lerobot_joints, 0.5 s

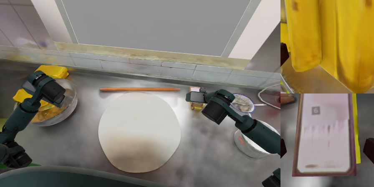R joints 147 -86 29 83 16 -87 -123, 634 -204 76, 57 2 -82, 3 -100 0, 85. L joints -107 -71 120 -128 14 131 -13, 467 541 112, 21 49 -84, -5 -86 -51, 86. Base. Head 10 50. Camera 158 11 648, 63 12 -77, 18 -98 -1
{"right_j1.pos": 146.8, "right_j2.pos": -86.2, "right_j3.pos": 29.2, "right_j4.pos": 82.9, "right_j5.pos": 16.5, "right_j6.pos": -86.8, "right_j7.pos": -122.7, "right_grip.pos": 99, "left_j1.pos": -107.0, "left_j2.pos": -70.9, "left_j3.pos": 120.5, "left_j4.pos": -128.3, "left_j5.pos": 13.5, "left_j6.pos": 131.0, "left_j7.pos": -13.2, "left_grip.pos": 100, "forward.pos": 0.0, "left.pos": 0.0, "turn_left.pos": 0.0, "pan.pos": 10.0, "tilt.pos": 50.0}

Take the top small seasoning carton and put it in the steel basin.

{"right_j1.pos": 145.6, "right_j2.pos": -86.9, "right_j3.pos": 30.5, "right_j4.pos": 82.3, "right_j5.pos": 15.0, "right_j6.pos": -86.5, "right_j7.pos": -123.7, "right_grip.pos": 50, "left_j1.pos": -120.9, "left_j2.pos": -74.4, "left_j3.pos": 116.5, "left_j4.pos": -124.9, "left_j5.pos": 3.5, "left_j6.pos": 137.6, "left_j7.pos": -7.1, "left_grip.pos": 100, "forward.pos": 0.0, "left.pos": 0.0, "turn_left.pos": 0.0, "pan.pos": 10.0, "tilt.pos": 49.9}
